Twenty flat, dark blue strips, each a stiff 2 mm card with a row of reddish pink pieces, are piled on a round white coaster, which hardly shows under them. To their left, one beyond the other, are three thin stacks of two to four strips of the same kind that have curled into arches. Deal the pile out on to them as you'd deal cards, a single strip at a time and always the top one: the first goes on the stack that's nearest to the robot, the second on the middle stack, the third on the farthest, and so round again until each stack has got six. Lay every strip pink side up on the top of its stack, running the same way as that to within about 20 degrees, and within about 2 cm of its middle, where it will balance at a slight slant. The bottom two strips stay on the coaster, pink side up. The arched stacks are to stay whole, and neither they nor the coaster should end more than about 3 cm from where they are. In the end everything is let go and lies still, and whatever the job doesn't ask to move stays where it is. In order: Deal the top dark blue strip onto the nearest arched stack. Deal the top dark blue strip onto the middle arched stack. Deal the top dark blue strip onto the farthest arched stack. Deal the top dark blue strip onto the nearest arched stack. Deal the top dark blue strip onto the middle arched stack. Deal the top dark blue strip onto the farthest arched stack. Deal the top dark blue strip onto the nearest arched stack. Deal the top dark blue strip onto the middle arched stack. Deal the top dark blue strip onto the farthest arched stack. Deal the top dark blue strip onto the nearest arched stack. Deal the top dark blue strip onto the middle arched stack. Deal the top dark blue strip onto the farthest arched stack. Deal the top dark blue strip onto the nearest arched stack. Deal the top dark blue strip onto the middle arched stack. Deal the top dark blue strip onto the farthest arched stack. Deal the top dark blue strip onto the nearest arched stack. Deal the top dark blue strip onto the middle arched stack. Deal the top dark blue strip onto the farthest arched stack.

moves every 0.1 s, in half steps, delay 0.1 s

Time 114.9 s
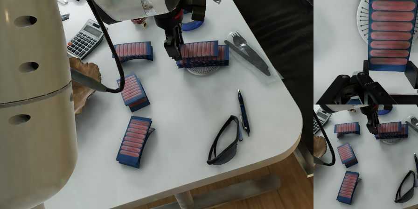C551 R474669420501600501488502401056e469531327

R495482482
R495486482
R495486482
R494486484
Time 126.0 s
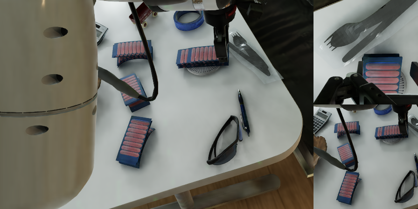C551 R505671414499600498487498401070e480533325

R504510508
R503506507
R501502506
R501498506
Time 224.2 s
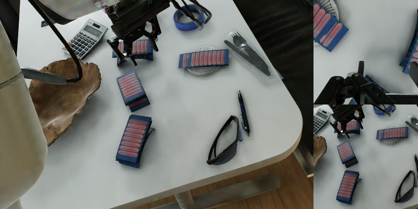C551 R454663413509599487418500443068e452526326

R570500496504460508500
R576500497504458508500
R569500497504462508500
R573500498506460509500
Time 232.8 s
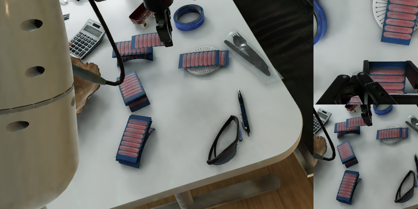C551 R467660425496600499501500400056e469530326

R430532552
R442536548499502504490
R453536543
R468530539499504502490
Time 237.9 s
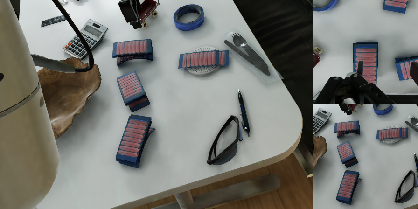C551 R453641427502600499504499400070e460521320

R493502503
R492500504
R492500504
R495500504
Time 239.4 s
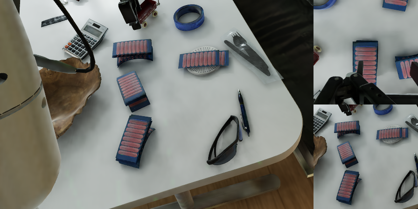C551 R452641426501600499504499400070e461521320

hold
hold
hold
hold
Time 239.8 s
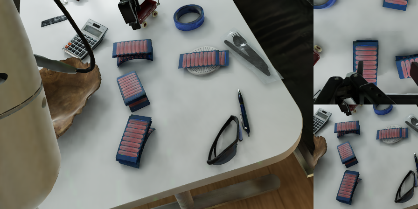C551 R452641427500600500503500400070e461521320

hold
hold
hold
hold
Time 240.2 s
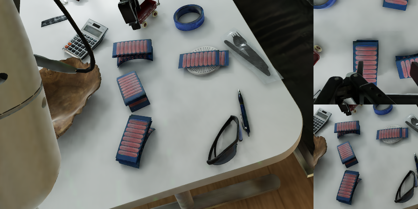C551 R452641427500600500503500400070e461521320

done
